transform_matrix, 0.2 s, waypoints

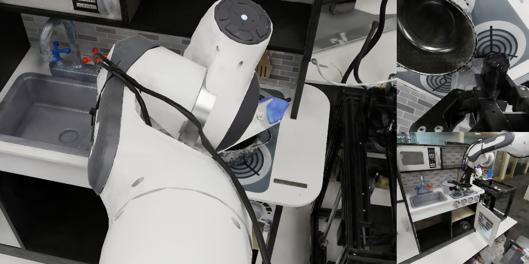R 667 52 93, 34 26 -90, -60 80 0, 29. Camera 63 -29 776, 64 6 -76, 8 -100 0
matrix: -0.722 -0.602 0.339 0.667 -0.543 0.798 0.261 0.052 -0.428 0.005 -0.904 0.093; gripper: 0.029

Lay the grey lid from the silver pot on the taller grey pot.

matrix: -0.719 -0.607 0.338 0.666 -0.548 0.794 0.261 0.053 -0.427 0.003 -0.904 0.092; gripper: 0.058
